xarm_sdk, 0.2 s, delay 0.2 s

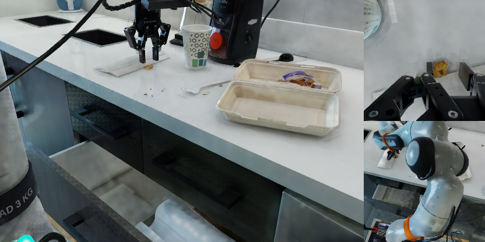R 551 309 33, -2 -1 -100, -98 17 2, 41. Camera -73 -385 309, 66 60 -46, 67 -74 0
arm.set_servo_cartesian([550.7, 309.1, 33.3, 179.0, -0.7, -100.0])
arm.set_gripper_position(393)

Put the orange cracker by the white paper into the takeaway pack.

arm.set_servo_cartesian([556.0, 316.4, 13.5, 179.7, 0.0, -99.8])
arm.set_gripper_position(399)
